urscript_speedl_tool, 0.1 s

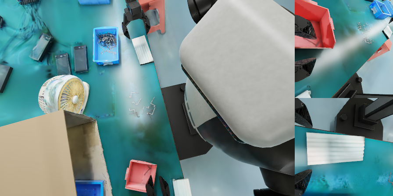R -50 851 527, 16 86 -48, -95 0 -31, 92. L 37 822 -205, -15 66 74, 91 38 -16, 43. Camera 872, 0 98 20, 100 0 0

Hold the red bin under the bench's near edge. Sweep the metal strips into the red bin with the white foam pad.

speedl(in_tool([-0.005, 0.003, 0.024, 0.00, 0.00, 0.00]), a=5) # right
rq_move(0) # right
speedl(in_tool([-0.008, -0.001, 0.027, 0.00, 0.00, 0.00]), a=5) # left
rq_move(139) # left
